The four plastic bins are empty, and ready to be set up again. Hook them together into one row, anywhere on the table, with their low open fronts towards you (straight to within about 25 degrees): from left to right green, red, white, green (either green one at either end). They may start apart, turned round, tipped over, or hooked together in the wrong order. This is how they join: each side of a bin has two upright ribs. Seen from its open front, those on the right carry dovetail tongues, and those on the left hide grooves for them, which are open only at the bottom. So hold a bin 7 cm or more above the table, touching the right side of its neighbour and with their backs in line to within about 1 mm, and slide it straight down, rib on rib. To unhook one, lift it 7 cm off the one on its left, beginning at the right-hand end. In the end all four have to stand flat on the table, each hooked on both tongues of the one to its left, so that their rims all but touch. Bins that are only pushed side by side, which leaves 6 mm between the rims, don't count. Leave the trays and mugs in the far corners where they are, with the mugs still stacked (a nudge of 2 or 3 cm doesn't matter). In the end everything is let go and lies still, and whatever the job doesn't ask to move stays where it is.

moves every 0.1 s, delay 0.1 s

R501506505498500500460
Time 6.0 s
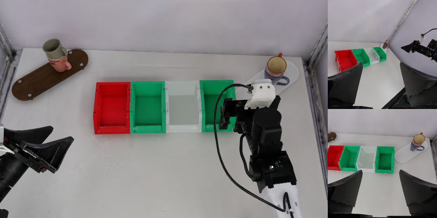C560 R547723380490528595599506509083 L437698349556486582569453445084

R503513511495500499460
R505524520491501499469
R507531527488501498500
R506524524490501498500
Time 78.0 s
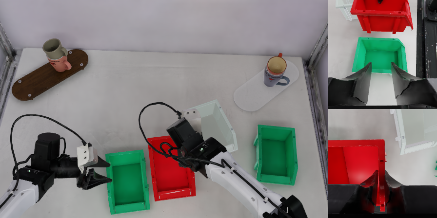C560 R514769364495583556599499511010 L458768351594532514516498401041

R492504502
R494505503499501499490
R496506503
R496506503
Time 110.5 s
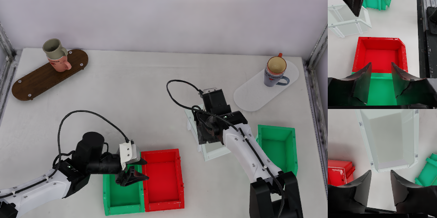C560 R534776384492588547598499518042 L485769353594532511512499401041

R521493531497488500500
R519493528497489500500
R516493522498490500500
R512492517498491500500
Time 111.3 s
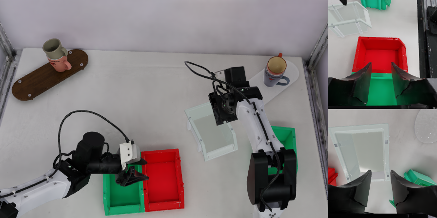C560 R547776400488590541595499530042 L486769353594532511512499401041

R502492506499496501500
R502491507500496501500
R504492508500497501500
R504492507500497501500
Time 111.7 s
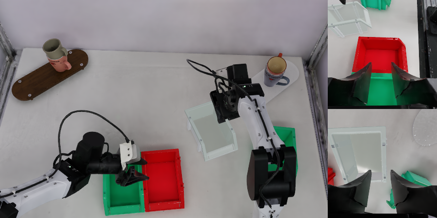C560 R548776401487591540595499532042 L486769353594532511512499401041

R503492506500497501500
R500492504
R499492502
R497492501
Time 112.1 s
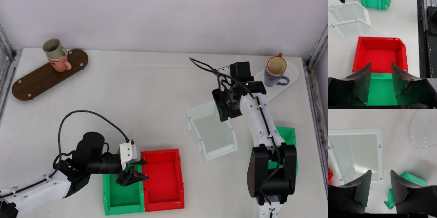C560 R550777403487591540594499533042 L486769353594533511512499401041

R497492501
R497492502
R497492502
R498493502
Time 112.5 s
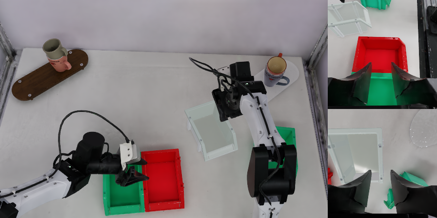C560 R549776403486591540594499534042 L485769353594533511512499401041

R498495500
R499499499
hold
hold
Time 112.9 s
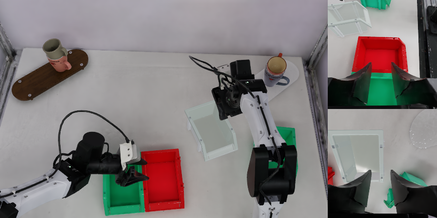C560 R549775403485591540594500535042 L485769353594533511512499401041

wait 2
R499505502
R498512504
R497521506
R496528508502500500500
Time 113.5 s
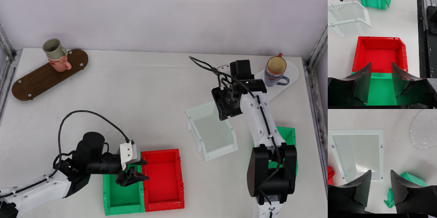C560 R549775403485591539594500535042 L485769353594533511512499401041

R495531506
R496530504
R496524506
R497519506
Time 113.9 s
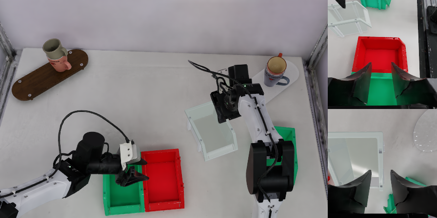C560 R549783405485591539594500535042 L485769353594533511512499401041

R497517505
R497517502
R497515501
R497515500
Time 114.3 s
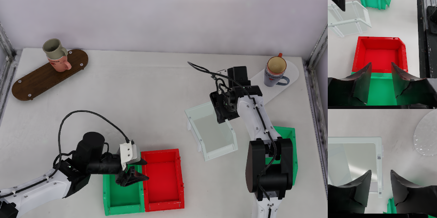C560 R549786406485590541594499535042 L486769353594533510512499401041

R497516500
R496516499
R497514498499500500486
R497512498499500500486
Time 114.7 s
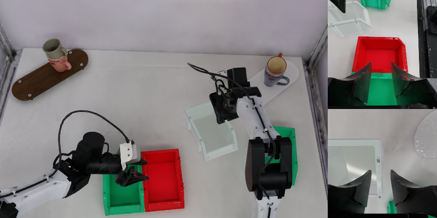C560 R549788407485590541594499535038 L486769353594533510511499401041

R497509498500500500490
R497508498
R497507498
R497507497
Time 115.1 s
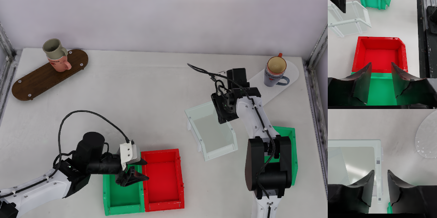C560 R549789407485590541594499535028 L486769353594533510511499401041

R497506497500500500472
R497502499500500500472
R497499501501500500482
R499499501501500500490
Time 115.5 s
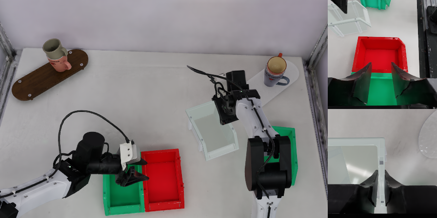C560 R548791406485590540594500535010 L486769353594533510511499401041

R499499501500500500490
R499499501501500499490
hold
hold
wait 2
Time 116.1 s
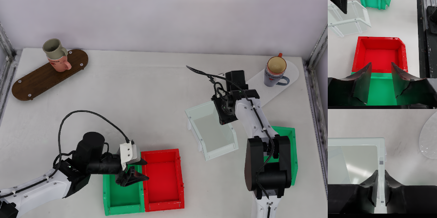C560 R547790406484590541594500535010 L486769353594533510511499401041

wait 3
R501494499
R501489498
R500480491500502500490
R500471484500503500490
R499466470499506500490
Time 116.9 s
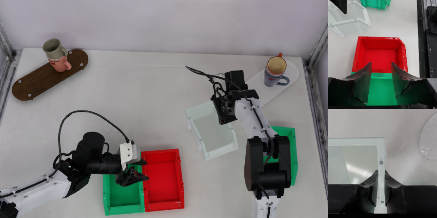C560 R547790406485590541594500535010 L486769353594533510511499401041

R499464459499508500491
R500468460499508501491
R500472458499509501491
R500477458499510501491
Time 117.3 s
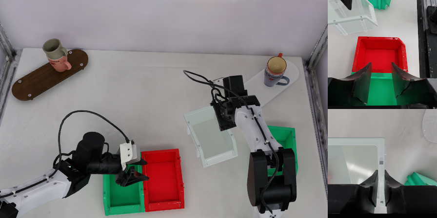C560 R546783396488590542595498531010 L486769353594533510511499401041

R500481455499511500491
R499480454499511500491
R498478455500512501491
R499479457500512501491
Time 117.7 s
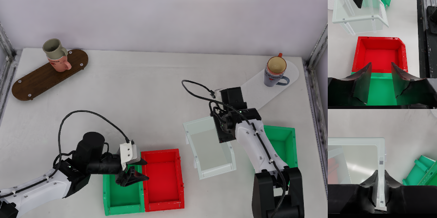C560 R544779383491590542597498524010 L486769353594533510511499401041

R501482459499512501491
R502485464498511500491
R502488469498510500491
R503490473497508500491
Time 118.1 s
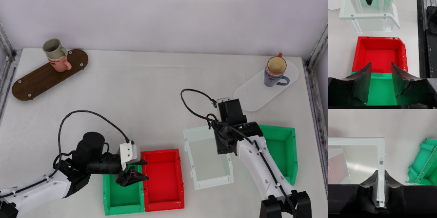C560 R542774372494589545599498516010 L486769353594533510511499401041

R503492477497507500491
R504493483497506500491
R504494486498505499491
R504494486498504499491
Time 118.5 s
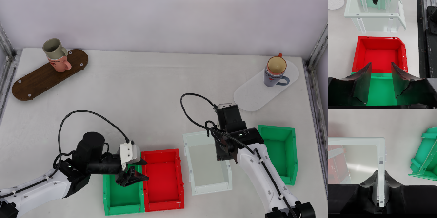C560 R542772367496590544599498512010 L486769353594533510511499401041

R504494485498504499491
R503492485498504500491
R503492485498505500491
R503493487498504500491
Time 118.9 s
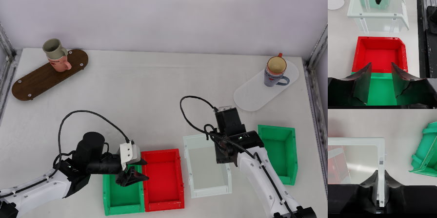C560 R542772364497590544599498510010 L486769353594533510511499401041

R504495489498504500491
R504496492498503500491
R505497494498503499491
R504496495
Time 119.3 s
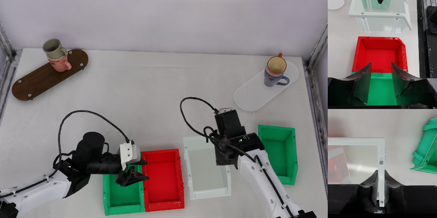C560 R541771362498590544600498509010 L486769353594533510511499401041

R504496495
R503496496
R502495498
R501495501
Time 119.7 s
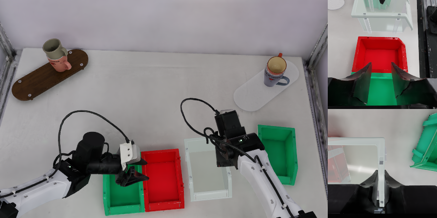C560 R542772361499591542600498507010 L486769353594533510511499401041

R500495503
R500495504
R500495505
R500496504
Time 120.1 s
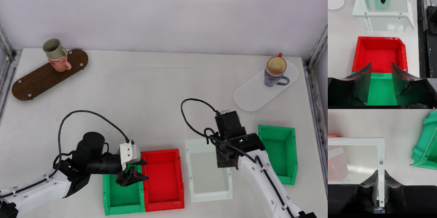C560 R542771360500591541600497507010 L486769353594533510511499401041

R500497503
R499500501
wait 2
R496499502501499501491
R494499504
R491498504
R489499504502498502491
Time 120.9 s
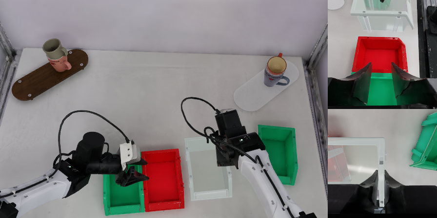C560 R542770361499591543600498507010 L486769353594533510511499401041

R488502503502498502491
R489505502
R489506502
R491507501
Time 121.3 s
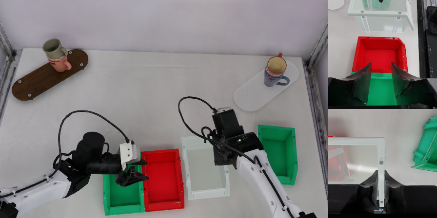C560 R540769362497590544600499508010 L486769353594533510511499401041

R494507501
R497507501
R498508501
R498508500
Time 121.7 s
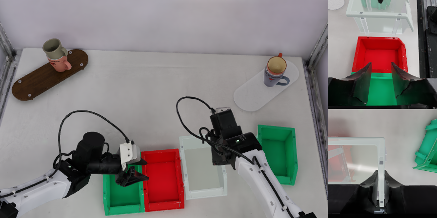C560 R538769362497589545600499509010 L486769353594533510511499401041

R498508500
R499508500
R499508499
R500507498
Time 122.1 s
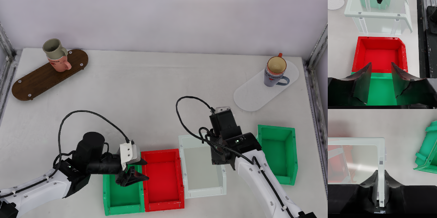C560 R538769363496589546600500508010 L486769353594533510511499401041

R500506498
R500503498
hold
hold
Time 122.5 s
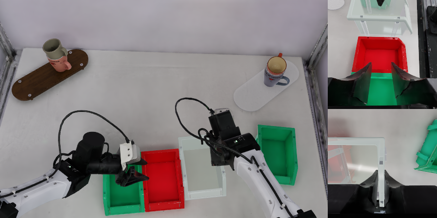C560 R538771362497589545600499509010 L486769353594533510511499401041

hold
hold
hold
R500500499
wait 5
R500500498
R500500498
R500500498
R500500498
R500500498
hold
hold
R500498499
R500498499
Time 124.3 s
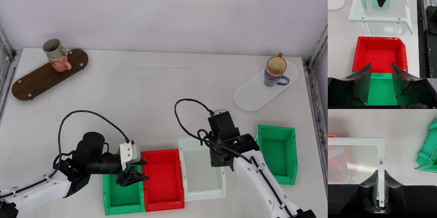C560 R538771361497590544600499509010 L486769353594533510511499401041

R500498500
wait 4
R500501500
R500503500499500500491
R500505500498500500491
R500507500497500499491
R500508500497500499491
R500510500496500499491
R500510500496500499491
R500509500496500499491
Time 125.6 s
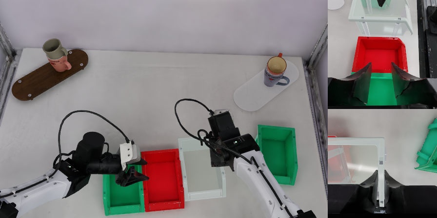C560 R538772361497590544600499509010 L486769353594533510511499401041

R500508500497500499491
R500507500
R500506500
R500506500
R500506500
